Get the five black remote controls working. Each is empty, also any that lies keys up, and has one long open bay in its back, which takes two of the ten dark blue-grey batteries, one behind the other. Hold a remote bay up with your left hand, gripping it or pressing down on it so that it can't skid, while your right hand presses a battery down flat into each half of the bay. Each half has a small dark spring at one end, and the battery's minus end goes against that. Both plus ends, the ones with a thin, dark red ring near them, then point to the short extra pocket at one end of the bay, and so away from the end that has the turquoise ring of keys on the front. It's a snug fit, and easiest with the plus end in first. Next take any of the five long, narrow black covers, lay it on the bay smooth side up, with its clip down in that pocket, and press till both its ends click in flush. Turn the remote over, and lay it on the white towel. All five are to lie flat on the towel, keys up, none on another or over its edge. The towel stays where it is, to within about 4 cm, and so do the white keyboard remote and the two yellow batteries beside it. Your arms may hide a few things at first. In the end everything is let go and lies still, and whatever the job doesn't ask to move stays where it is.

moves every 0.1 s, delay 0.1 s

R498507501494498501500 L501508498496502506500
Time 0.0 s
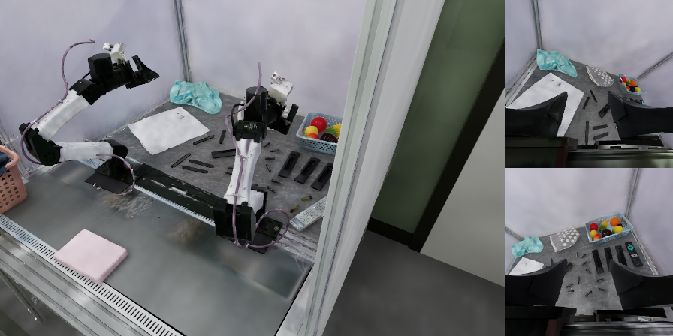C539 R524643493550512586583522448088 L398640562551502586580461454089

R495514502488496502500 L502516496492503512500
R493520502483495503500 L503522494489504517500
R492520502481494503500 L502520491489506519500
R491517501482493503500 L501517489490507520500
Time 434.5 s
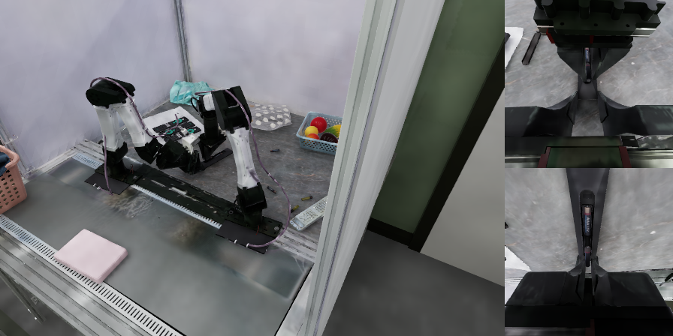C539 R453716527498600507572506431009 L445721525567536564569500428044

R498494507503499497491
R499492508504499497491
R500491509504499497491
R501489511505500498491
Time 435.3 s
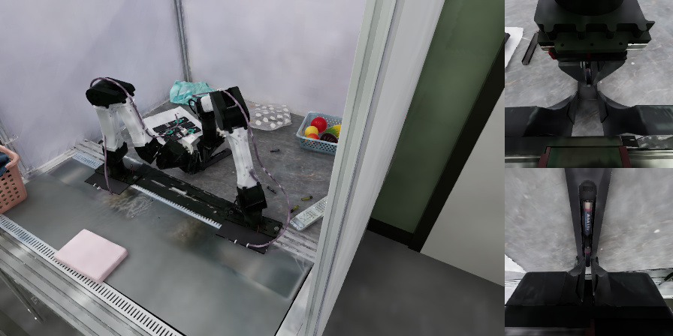C539 R451717526499600506573504432009 L445721525567536564569500428044

R502493507504500498491
R502496503
R501497502
R500496501
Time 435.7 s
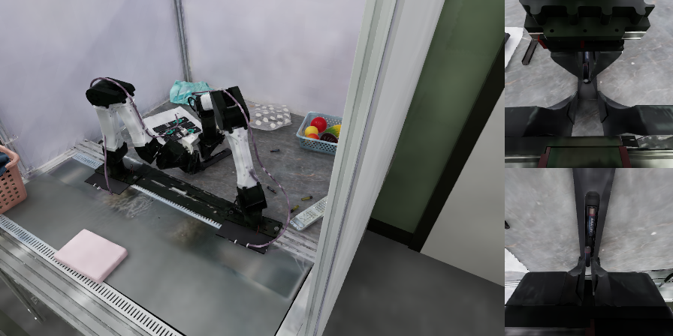C539 R452716528502600508573505432009 L445721525567536564569500428044

R499497501
R499497501
R499497501
R499497501
R499497501
R499497500
R499497500
R499497501
R499497501
R499498500
R499498500
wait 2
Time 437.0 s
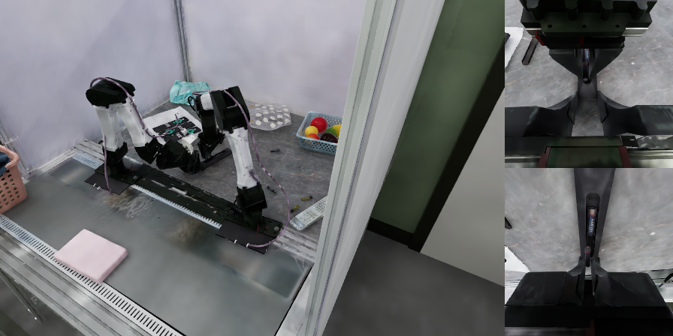C539 R452715528502600509573505432009 L445721525567536564569500428044

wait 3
R500502499
R501503498498500500491
R501503498
R501503498
R500503499
R500503498
R500503499
R501503499
R501503499
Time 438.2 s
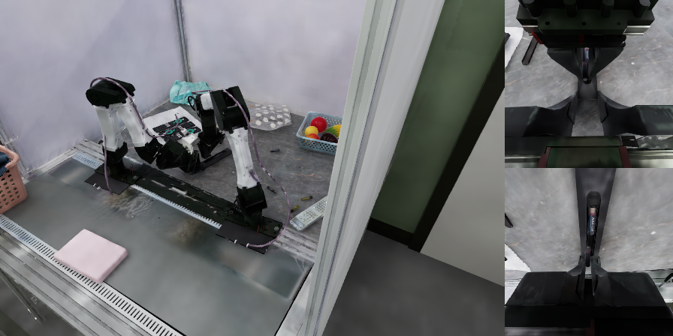C539 R452715528501600509573506432009 L445721525567536564569500428044

R501503499
R501503499
R501503500
R501503500
R501502500
R501502500
R501503500
R501504500
R501503500
R501502500
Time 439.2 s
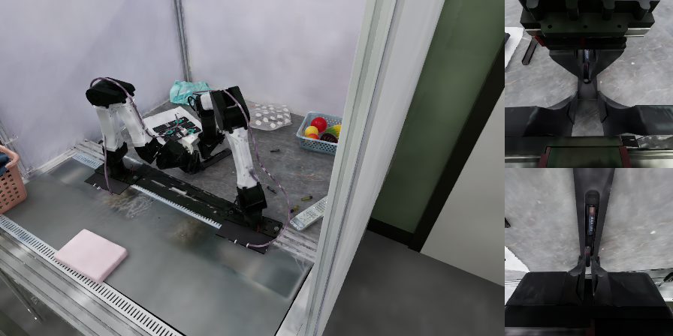C539 R452716528501600508573505432009 L445721525567536564569500428044

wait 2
R501505499
R501508498499500499491
R501510497
R502512496497500498491
R503514496496500498491
R504514496496500498491
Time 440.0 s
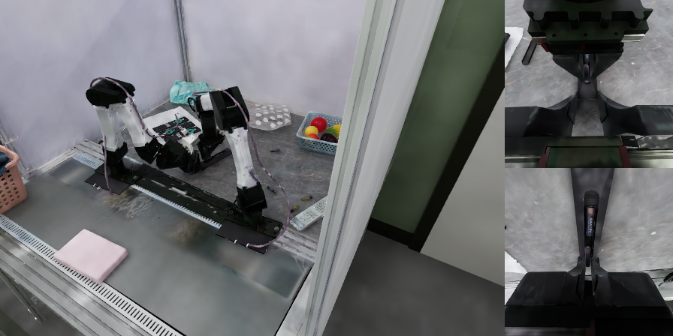C539 R452717527502600507573503432009 L445721525567536564569500428044

R503510497497500499491
R501505498
hold
hold
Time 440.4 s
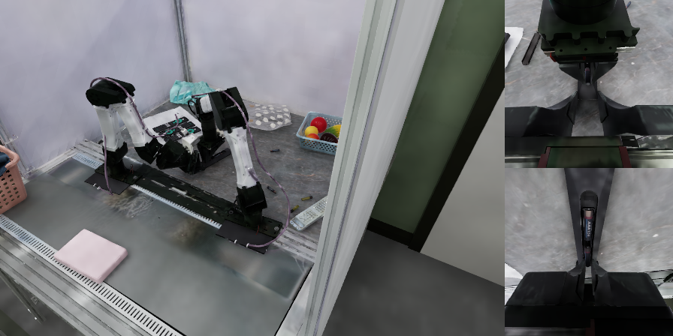C539 R452720527503600504573501432009 L445721525567536564569500428044

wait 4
R501501499
R502501498
R502501498
R502501498
hold
hold
R503501501500501499491
R506501504501502500491
R507500506
R509500508502503500491
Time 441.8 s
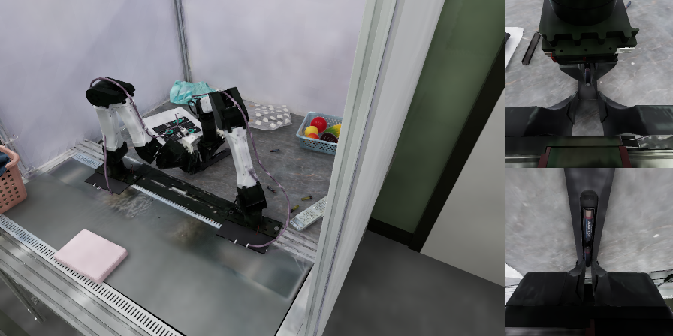C539 R452720527502600504573501432009 L445721525567536564569500428044

R510500507502503499491
R511501509502503498491
R513501510503504498491
R513501511503504497491
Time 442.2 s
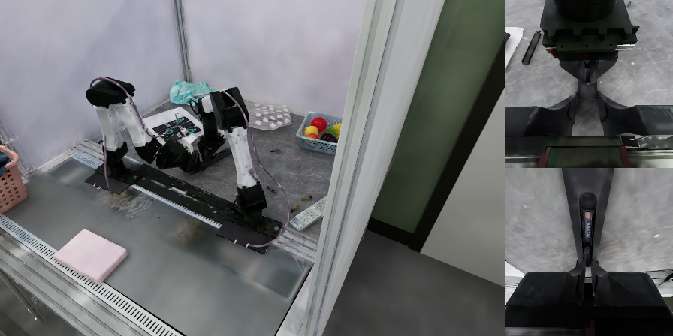C539 R452720527500600503572502431009 L445721525567536564569500428044

R513501510503503497491
R512501509503502496491
R511501508503502496491
R510501508503502496491
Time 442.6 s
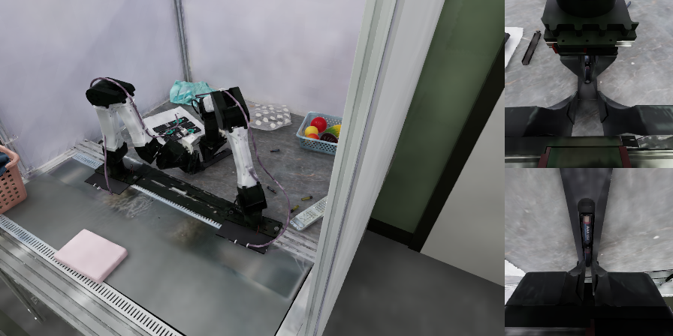C539 R453720528499600503571503430009 L445721525567536564569499428044

R510501507503502496491
R510501507503502496491
R509501507503502496491
R508501505502501497491
R505500502
R505500502
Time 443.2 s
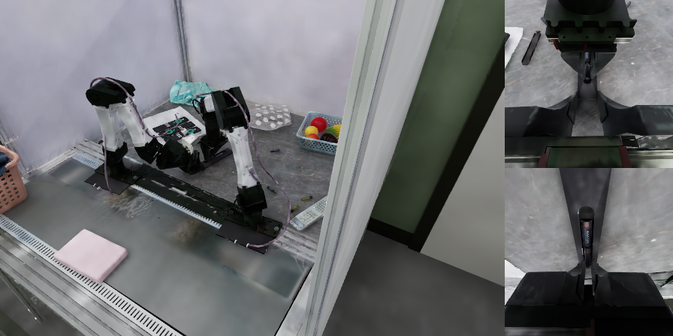C539 R454720529500600504571503429009 L445721525567536564569499428044

R504500502
R504500502
R504500502
R504500502
R504500502
R504500502
R504500502
R504500502
R503500502
R503500502
R503500502
R503500502501501498514
R503500502501501498511
R503500502501501498510
R501501499500500499506
R501500499500500499506
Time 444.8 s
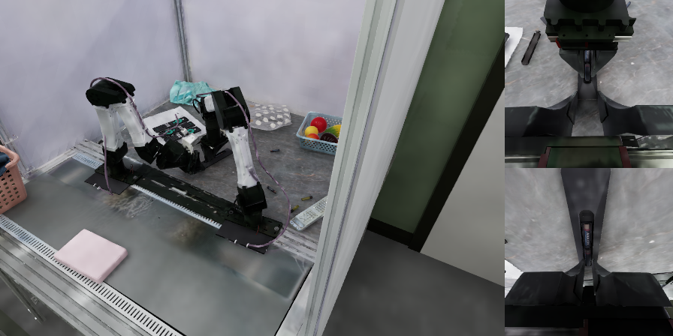C539 R455720530502600506570503429013 L445721524567536564569499428044

R501501499500500499506
R499487502503500501506
R498474504507500503506
R498475504507500503505
R491477498503499506500
R478482490500496510500
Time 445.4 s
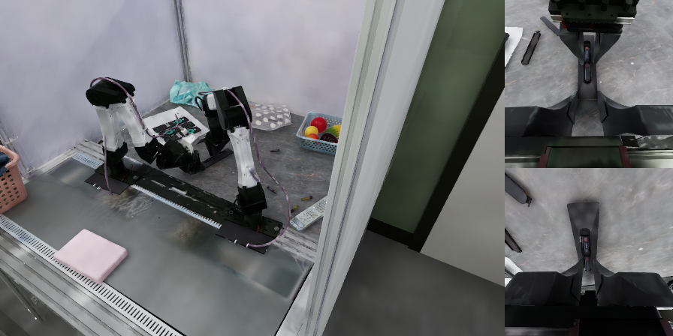C539 R461717534509599514568504427019 L445721524567537564569499428044

R471488486497495512500
R469489485496495513480
R468488485496495513480
R469488486496495513488
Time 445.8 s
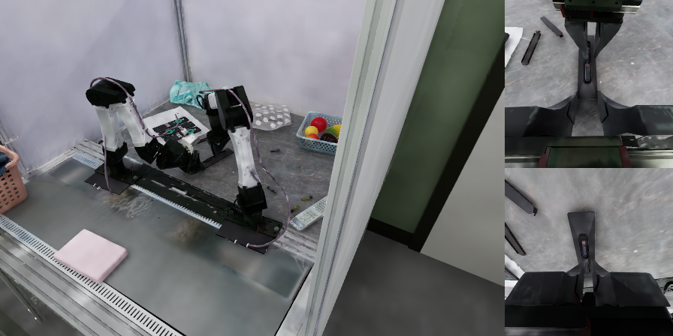C539 R463717535512598516567504426011 L445721524567536564569499428044

R471490487496496513500
R476492490496497512500
R483496493496498510500
R487502495496499508500
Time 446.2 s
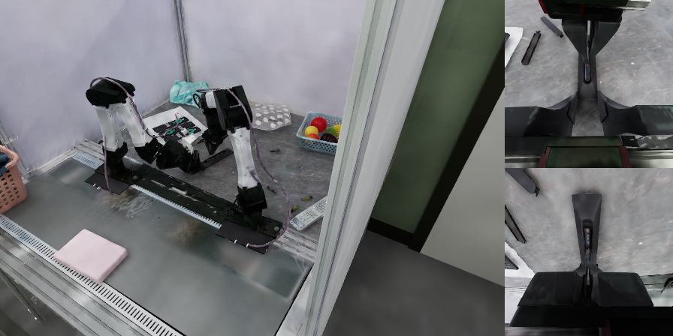C539 R458714532506599515570507429000 L445721525567536564569499428044

R490505496496499505500
R493507498496499503500
R495510498496499501500
R496512498496499501500
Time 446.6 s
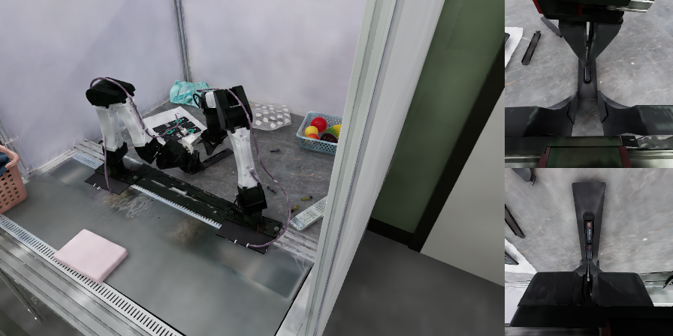C539 R456714531502599513570508429000 L445721525567536564569499428044

R496514499496499500500
R496514500496499500500
R496513500496499500500
R496513500496499500500
R496512500497499500500
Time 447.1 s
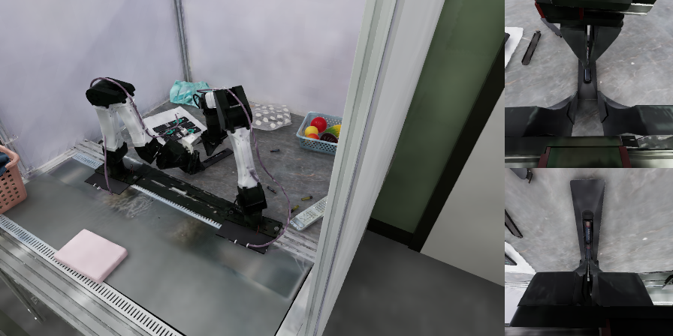C539 R456714531502599512570507429000 L445721525567536564569499428044

R496511501497499501500
R497510501
R497506502
R498501503
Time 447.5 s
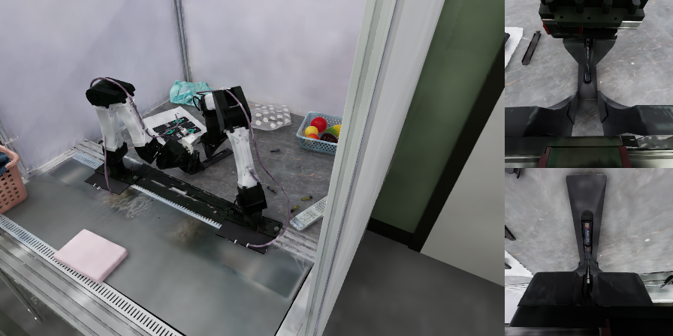C539 R456717530502600508570504429000 L445721525567536564569499428044

R499498503
R500498502
hold
hold
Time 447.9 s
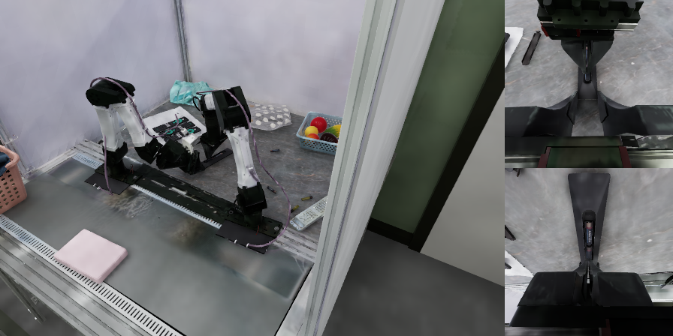C539 R455717531501600508571505429000 L445721525567536564569499428044

R502504498499501499500
R503509497497501498500
R503513496496501498500
R503516496495501497500
R503516496496501497500
R503514497496501498500
R504517495496501497500
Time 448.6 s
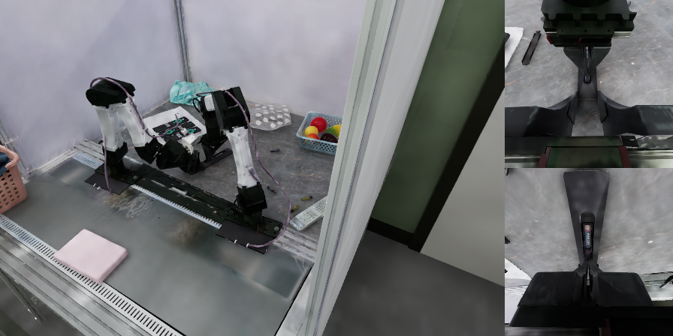C539 R455719530502600506571503429000 L445721525567536564569499428044

R504520494495501497500
R504520494495501497500
R505519494495501497500
R505516495496501497500
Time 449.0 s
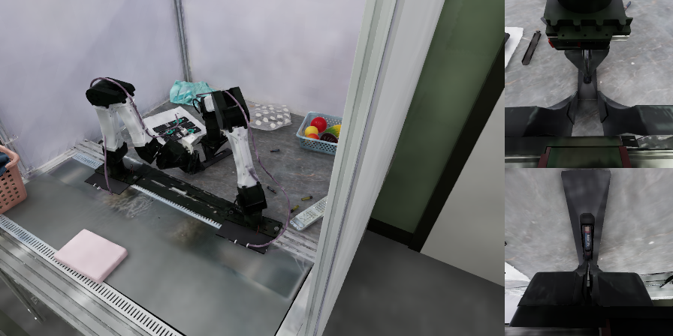C539 R455720530502600505571502429000 L445721525567536564569499428044

R505516495496501497500
R504516495496501497500
R504516495496501497500
R505516495496501497500
R505516495497501497500
R504516495497501497500
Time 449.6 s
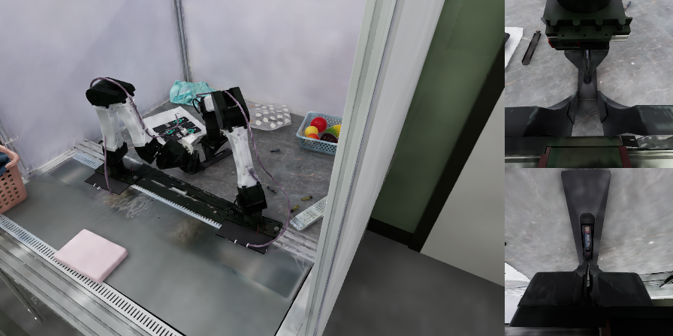C539 R455720530502600504571501429000 L445721525567536564569499428044

R504516495497501497500
R505516495497501497500
R505516495497501497500
R505516495497501497500
R504516495497501497500
R504516495497501497500 L501500500500500500519
R505516495497501497500 L501500500500500500519
R505516495497501497500 L501500500500500500519
R504516495497501497500 L502499499
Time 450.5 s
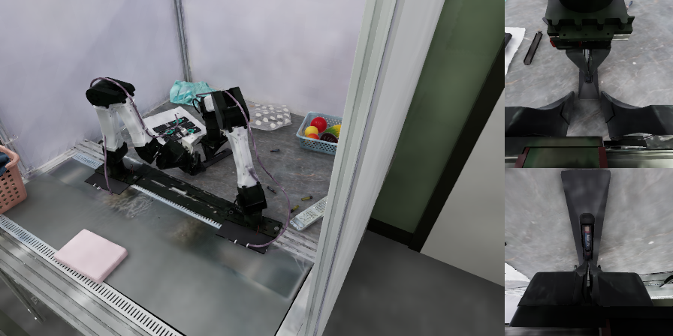C539 R455720530503600504571501429000 L444721525567536565570501428060

R504516495497501497500 L502500499
R504516495497501497500 L502499499
R504516495497501497500 L502500499
R503500498501501499500 L503490496498501496500
R501483502506501501500 L504481494497501493500
R514473494508499501500 L504471495496501489500
R527463487509497501500 L504464495495501486500
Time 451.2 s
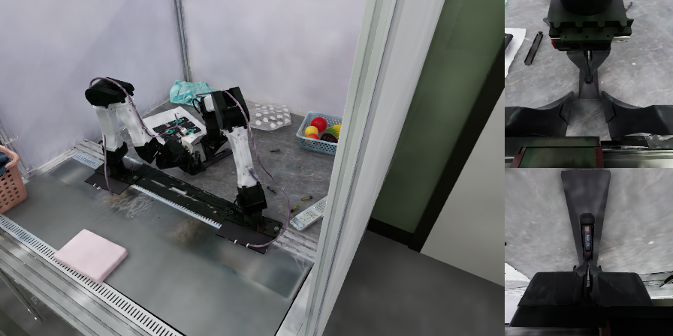C539 R455720530503600504571501429000 L444721525567536565570500428062

R538460479509496499500 L502470502493501493500
R543462480509495498500 L498481508491502502500
R545472478506495497500 L496490513490503510500
R545483474503494495540 L498492517488503513500
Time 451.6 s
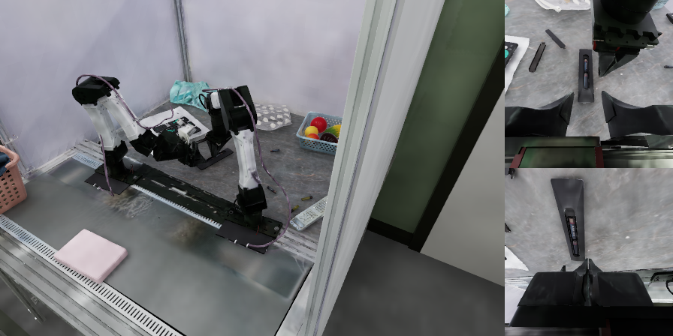C539 R464711524501599512573508432000 L445711526570534563569491428062

R546488471502494494540 L500492516487505514500
R546487470502494494540 L499494515487506515500
R546487470503494494533 L497496515487507516500
R547488471503494495529 L497495514487508516500
